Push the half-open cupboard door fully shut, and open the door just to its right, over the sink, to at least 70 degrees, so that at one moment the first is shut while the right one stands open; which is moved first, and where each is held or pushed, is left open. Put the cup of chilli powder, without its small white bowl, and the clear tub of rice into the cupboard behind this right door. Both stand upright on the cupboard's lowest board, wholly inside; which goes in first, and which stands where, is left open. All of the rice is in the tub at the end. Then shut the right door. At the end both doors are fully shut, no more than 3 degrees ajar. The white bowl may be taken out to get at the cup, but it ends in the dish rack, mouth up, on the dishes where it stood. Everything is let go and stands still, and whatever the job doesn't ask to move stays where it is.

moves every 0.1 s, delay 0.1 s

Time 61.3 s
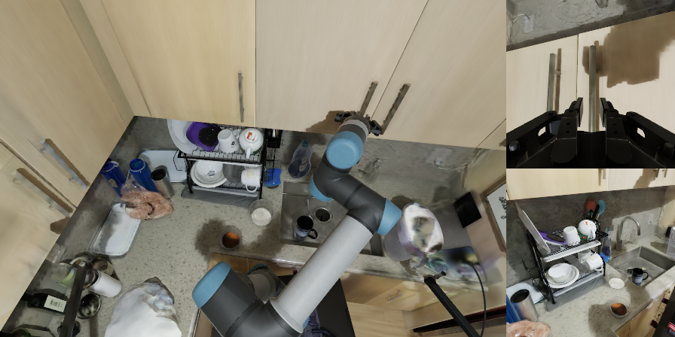C553 R585640407546537581413500549030

R510508519
R511508520
R511508521
R510507519
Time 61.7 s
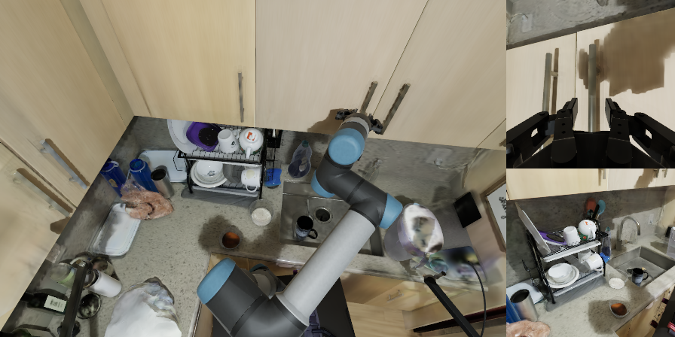C553 R588642412546538581413500549036

R508506516
R507505513
R505504509
R503503507
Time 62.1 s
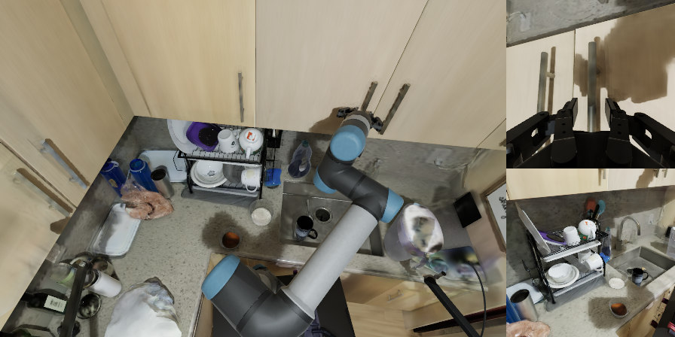C553 R590644416546538581413500549036

R502502504500500500464
R501501503500500500464
R500500502500500500464
hold
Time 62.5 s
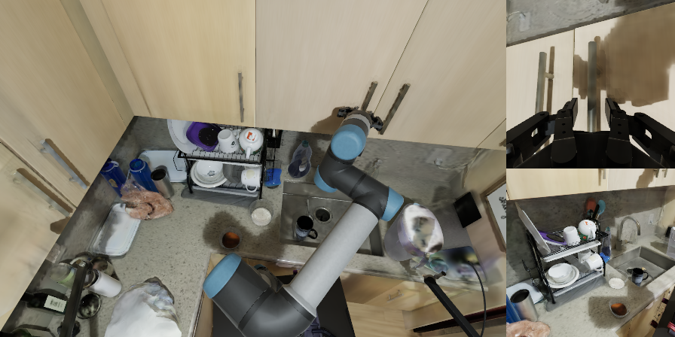C553 R590644417546538581413500549032

R500500501500500500472
R500500501500500500486
R500501499500500500488
R500501499500500500488
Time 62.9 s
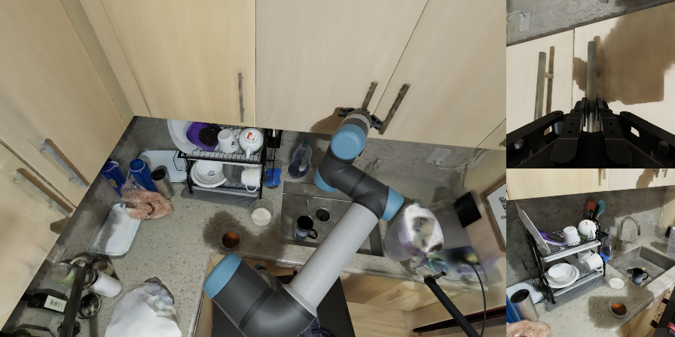C553 R590644417546538581413500549012

R500500499500500500488
R500500499
R499501499
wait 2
R498501493500502500490
R497501488500504500490
R495501482500506500490
R495501481500507500490
R494501479500508500490
R493501478499508500490
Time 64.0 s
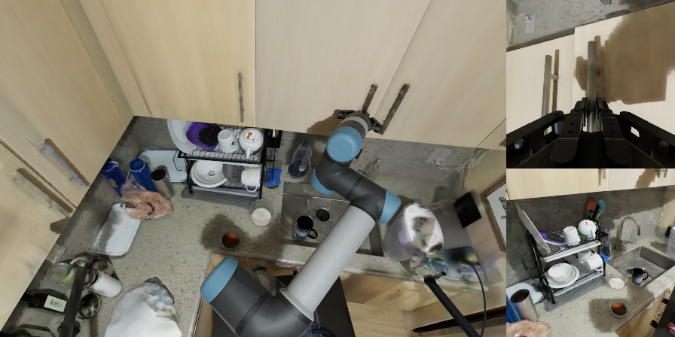C553 R589644413549537579415500553012

R492501477499509500490
R493501478499508501490
R492501478500508501490
R492501478500508501490
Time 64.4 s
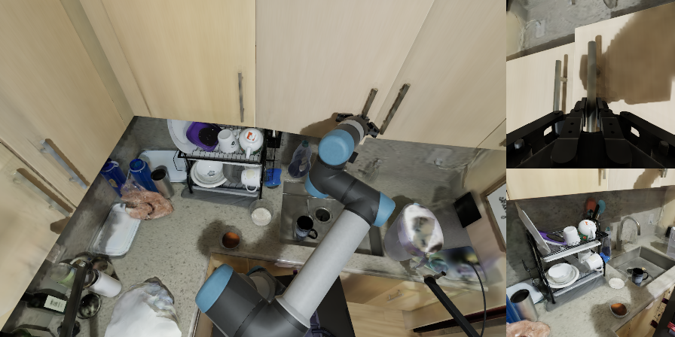C553 R588644408554538575419500559012

R491501477500508500490
R491501478500507500490
R491501478499507500490
R490501478499507500490
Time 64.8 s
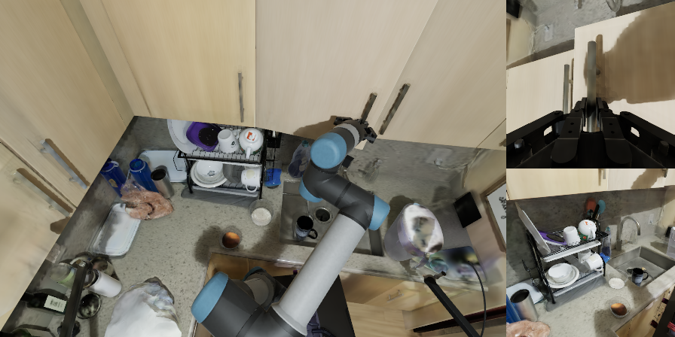C553 R586644403559538572423500564012

R490501478499507500490
R490501479499507500490
R489501479500507501490
R489501479500506501490
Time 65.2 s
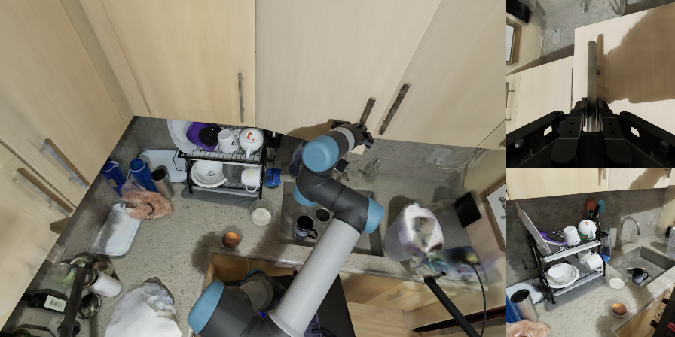C553 R584644398563538568426500568012

R488501478500506501490
R489501480500506500490
R488501480500506500490
R488501480499506500490
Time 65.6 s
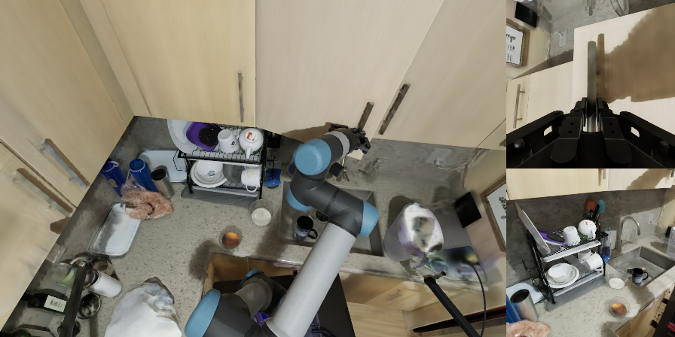C553 R581644393566538565430500571012

R487501479499506500490
R488501480499505500490
R487501480499505501490
R486501480500505501490
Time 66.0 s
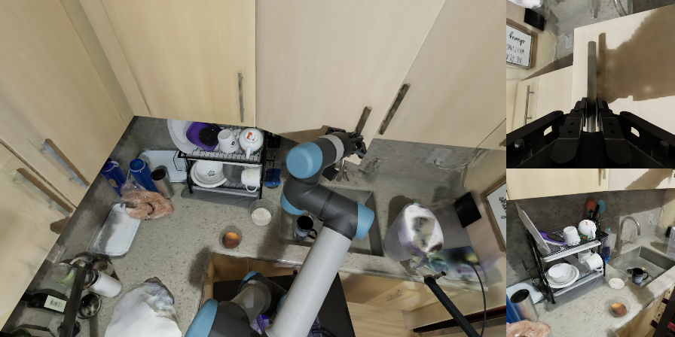C553 R578644388569539561433500575012

R486501480500505501490
R487501481500504500490
R486501481500504500490
R486501481499504500490
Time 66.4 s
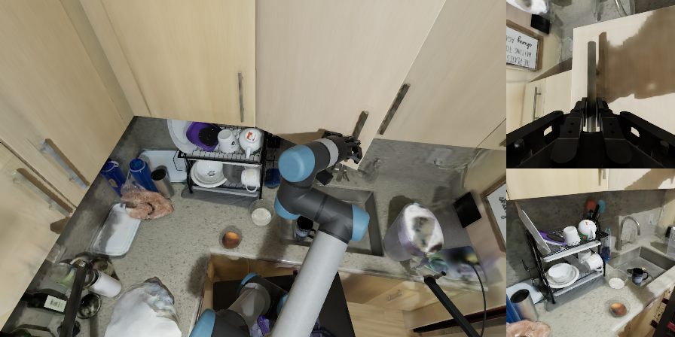C553 R575644383571539559436500577012

R485501481499504500490
R486501482499504500490
R485501482499504500490
R484501482500504500490
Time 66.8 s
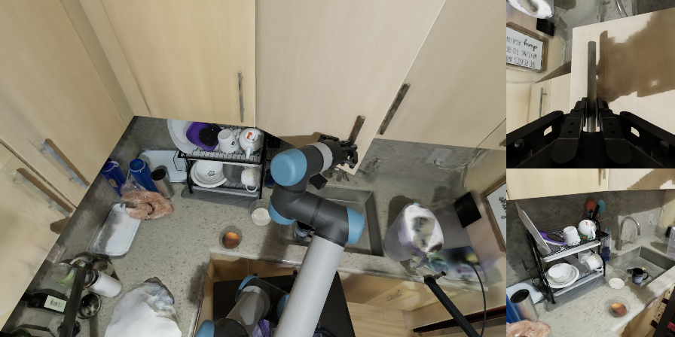C553 R572644379573539557439500579012

R484501482500504500490
R484501483500503500490
R484501483500503501490
R483501483
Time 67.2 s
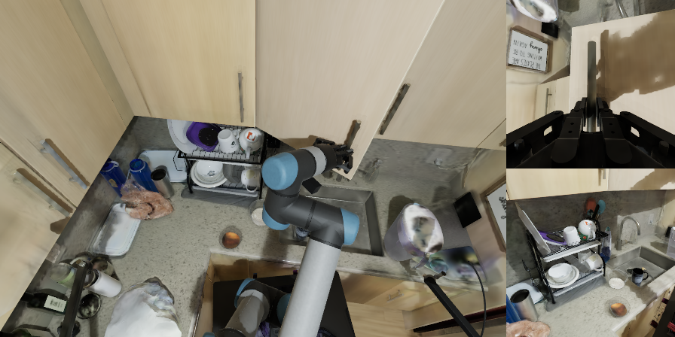C553 R568644375574539554441500581012

R483501483499503501490
R484501484
R483501484
R483501484
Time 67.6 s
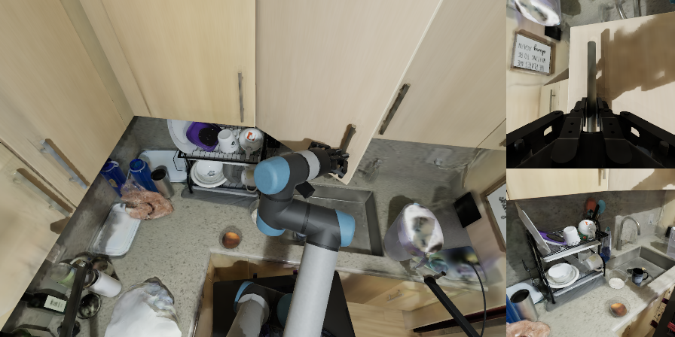C553 R564644371575540553443499582012

R482501484499502500490
R483501485
R483501485
R482501485
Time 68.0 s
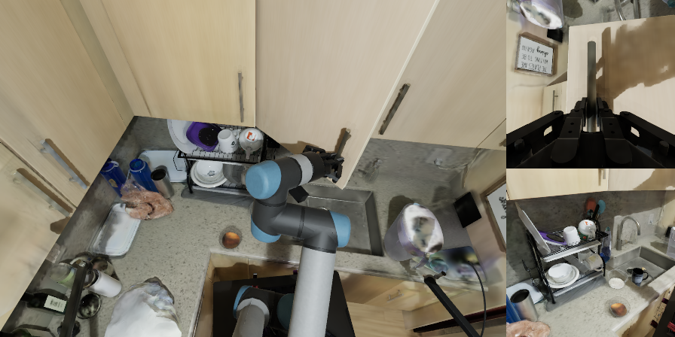C553 R560644367575540552443499582012

R481501485499502500490
R482501486
R482501486
R482501486
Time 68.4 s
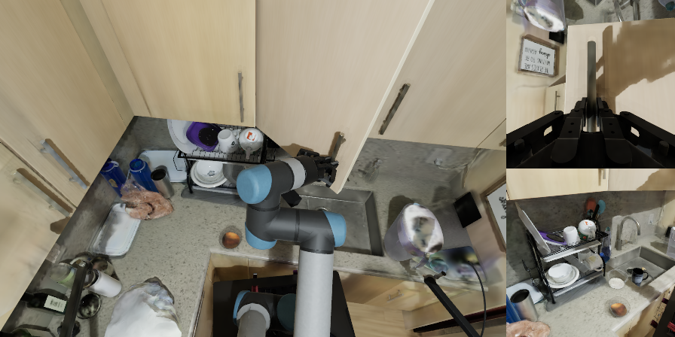C553 R555644364576540551444499583012

R481501486
R482501487
R481501487
R481501487
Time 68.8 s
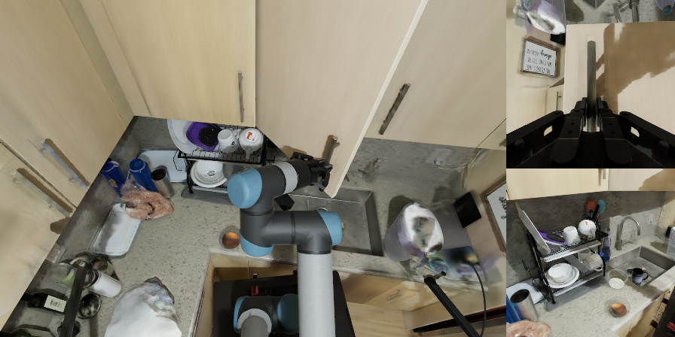C553 R551644361576540551444499583012

R480501487
R481501488
R481501489499500500490
R480501489
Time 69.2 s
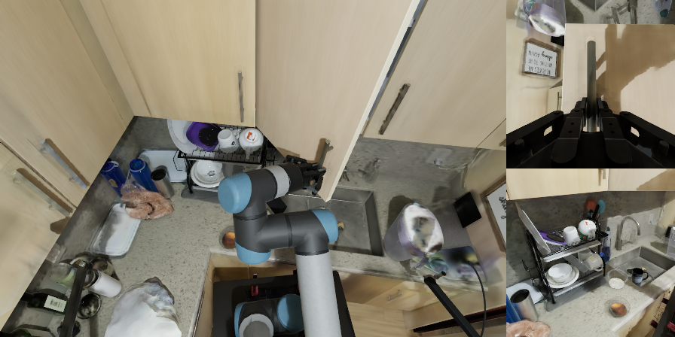C553 R546644358576540551445499583012

R480501489499499500490
R481501489
R480501489
R480501490498498500490
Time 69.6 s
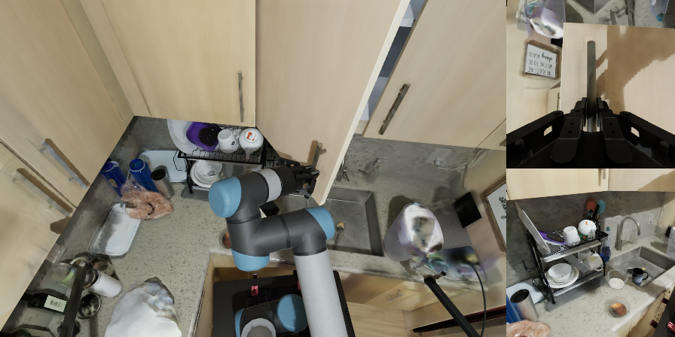C553 R541644356575541552444499583012

R479501490
R480501490
R479501490499498500490
R479501490
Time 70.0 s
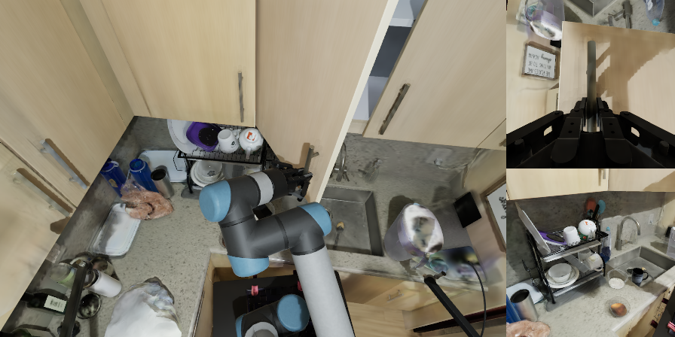C553 R536644354575541552443499582012

R478501490499497500490
R479501491
R479501491499497500490
R479501491499497500490
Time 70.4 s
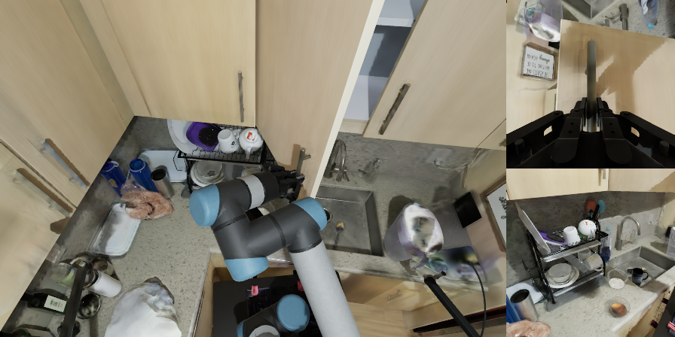C553 R531644352574541554441499581012

R478502491499496500490
R479502492499496500490
R479502492499496500490
R478502492499496500490
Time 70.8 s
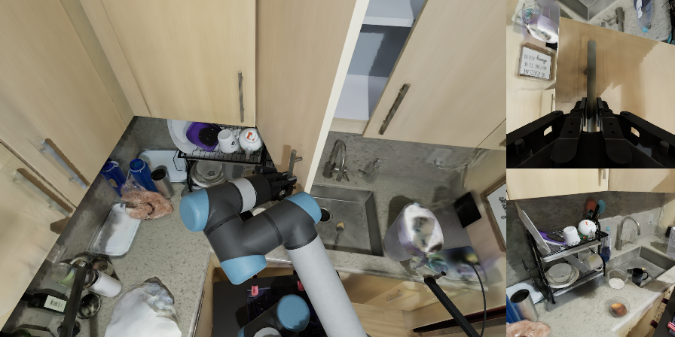C553 R525644351572541556439500579012

R477502492499496500490
R479502492499496500490
R478502493499496500490
R500500500500500500490
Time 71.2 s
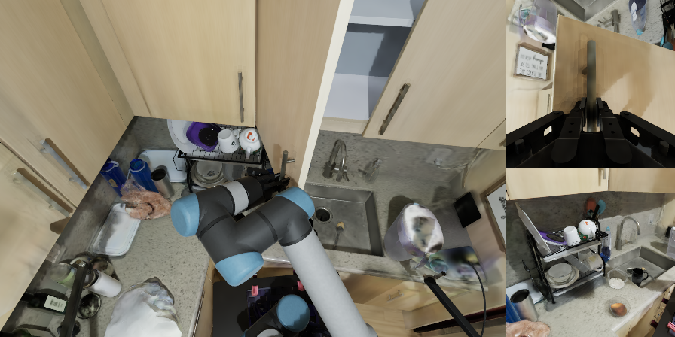C553 R521644350571541557437500578012

hold
R504499502
R510499502
R508499502
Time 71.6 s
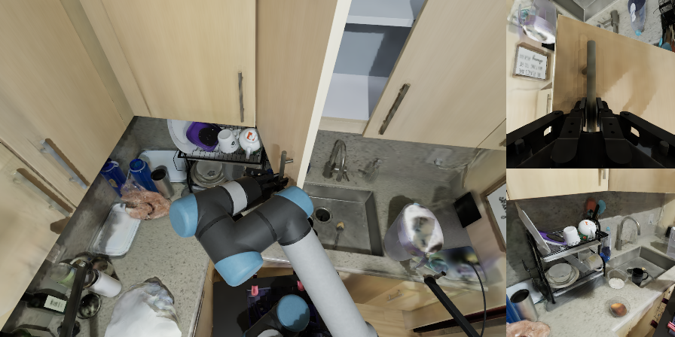C553 R520644350570541558437500577012

R506499502
R504499501
R502499501
hold
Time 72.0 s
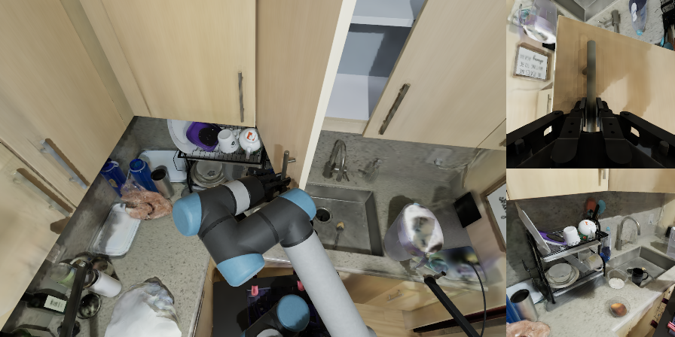C553 R522644350570542557437500578012

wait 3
R495500500500499500490
R489500499
R483500498500497500490
R482501498
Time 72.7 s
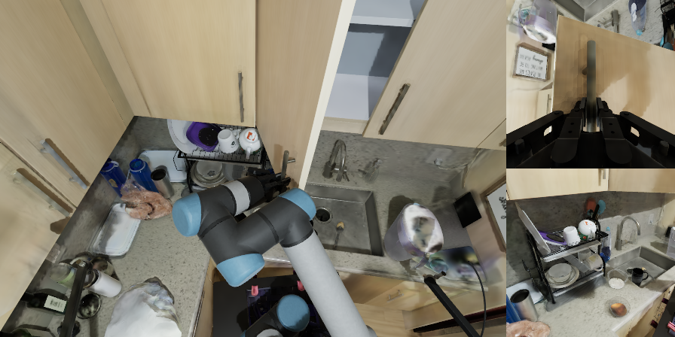C553 R521644350570542558437500577012

R480501498499496500490
R478501499499496500490
R481501499499496500490
R483501499499497500490
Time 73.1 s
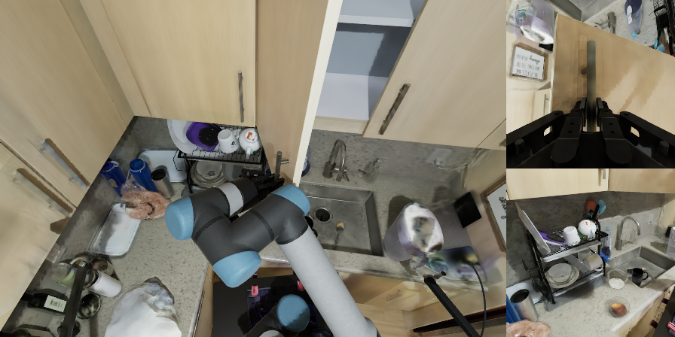C553 R517644350569542560435500576012

R487501500
R491501500500498500514
R494501500500499500513
R496501500500499500513
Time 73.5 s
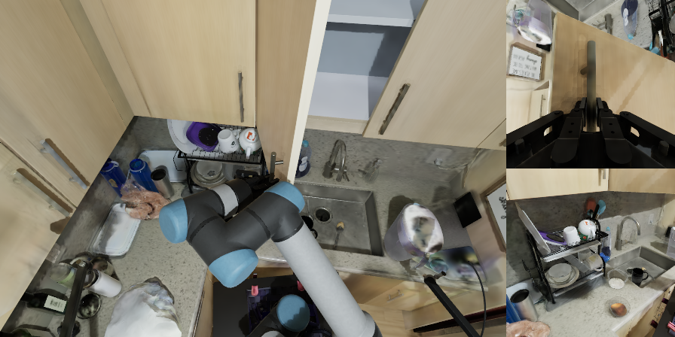C553 R514644349567542561433500574012

R497501500499499500513
R498501500499500500512
hold
hold
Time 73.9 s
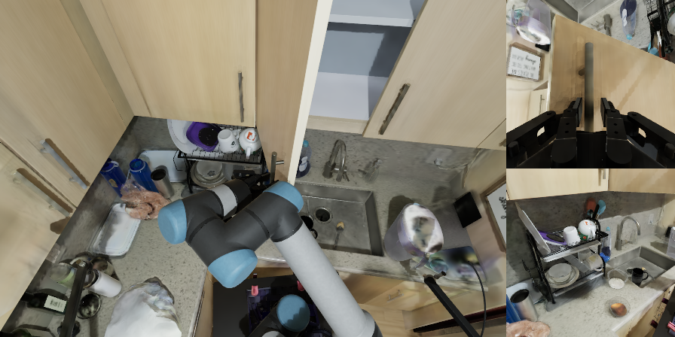C553 R513644349567542561433500574025

hold
hold
hold
hold
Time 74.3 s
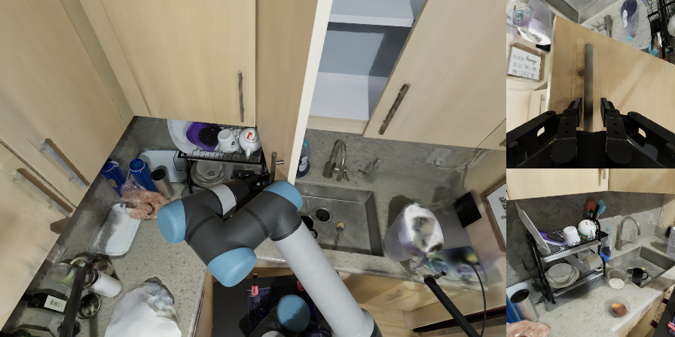C553 R513644349567542561433500574025

hold
R497497498500497500500
R493495495500494500500
R491494493501492500500
R490494492501492500500
R489492490500490501500
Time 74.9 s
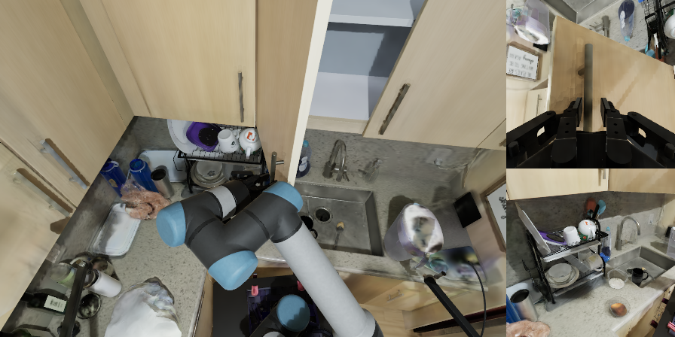C553 R512644348565542563430500572025

R488490489499489501500
R488489488498488502500
R488487487497487502500
R488486486497487503500
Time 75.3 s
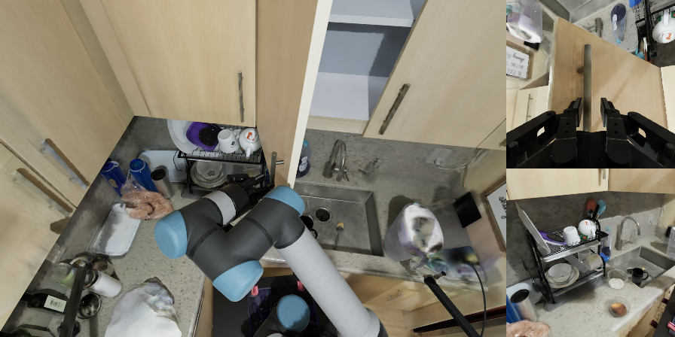C553 R509642346559543568424500565025

R488487487497487503500
R491490490498490502500
R494493493499493501500
R497496496499496501500
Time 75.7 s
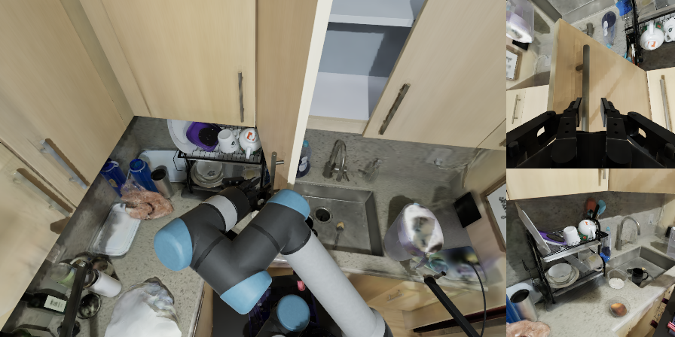C553 R506639343551546572418500557025

R499497498
R499498499
hold
hold
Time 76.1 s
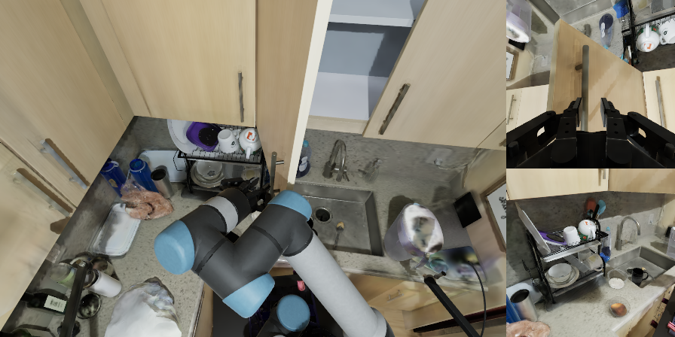C553 R506638342549547573417500555025

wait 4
R502505498500500501500
R505517494500501505500
R509536488500502511500
R512558482499502518500
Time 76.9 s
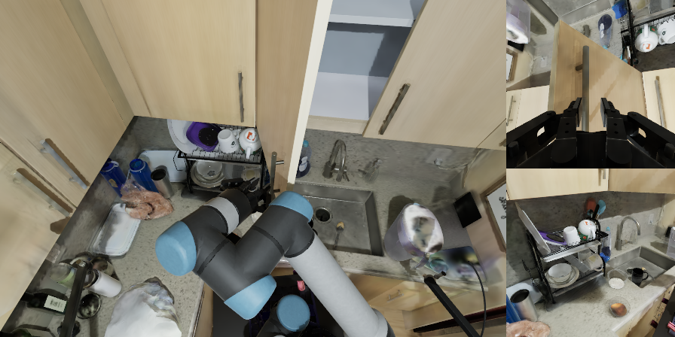C553 R506639341548548574417499555025

R513579476499502525500
R511597472499502531500
R506610471500500534500
R500616472502499535500
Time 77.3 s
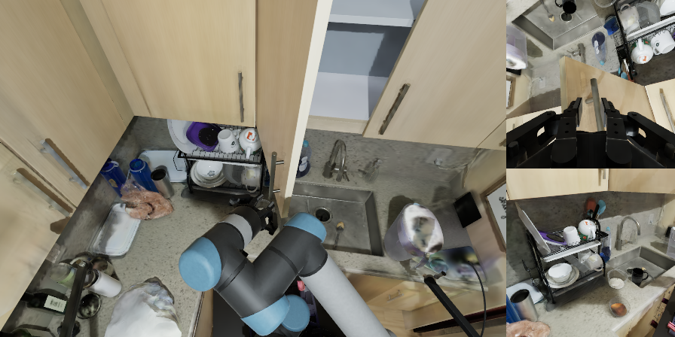C553 R509655336539557572419484557025

R493615474503498534500
R489607478504497531500
R487592483504497526500
R488570488503497519500
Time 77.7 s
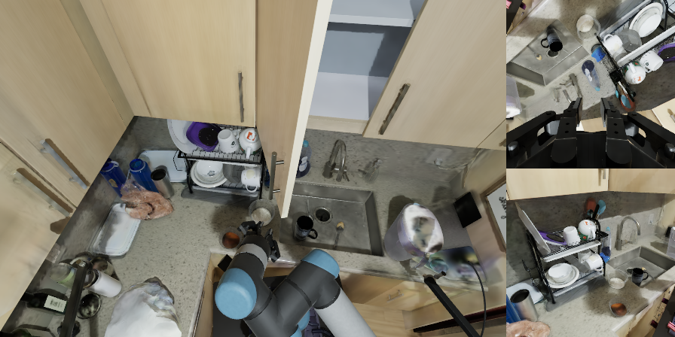C553 R509682330520565573426461555025

R492547493502498512500
R495528497501499507500
R498516499501500503500
R499509500
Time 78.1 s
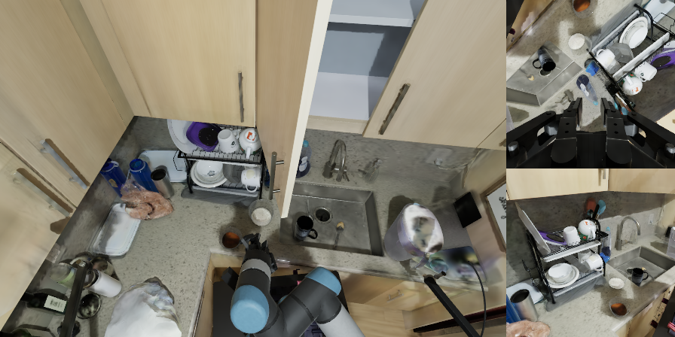C553 R506694327510565575431450553025

R500506500
R500504500
R501503500
R501502500
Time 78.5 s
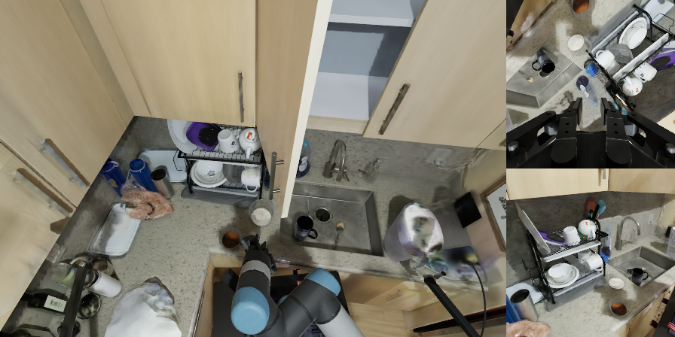C553 R506696327510565575432450553025

hold
hold
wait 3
R497502503499500501500
R489512513496501502500
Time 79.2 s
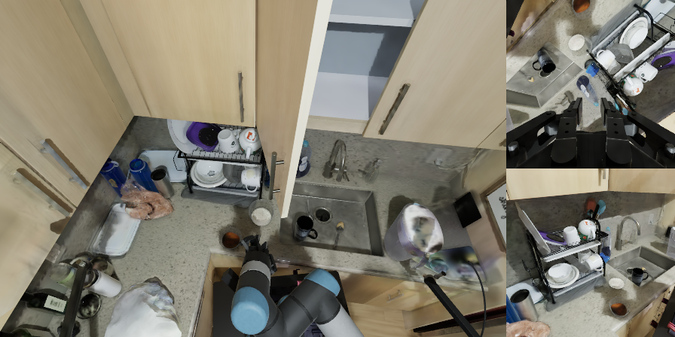C553 R506696327510565575432450553025

R479528527491503503500
R469549546485506506500
R462571565479510509500
R461593582474513513500
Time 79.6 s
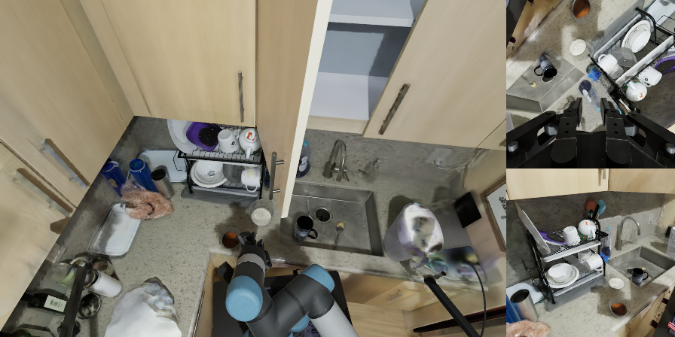C553 R502702333511570571434452558025

R471578568479511511500
R477592577476514515500
R487606583474517519500
R493587567479514516500
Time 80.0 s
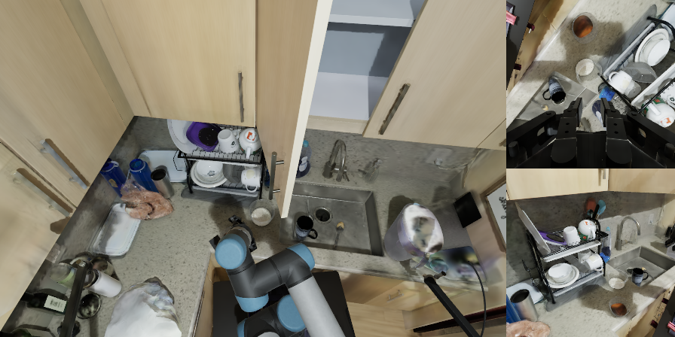C553 R494722350510583555445459572025

R502602573477518521500
R512612575477521526500
R512591559482518522500
R521600560481521527500
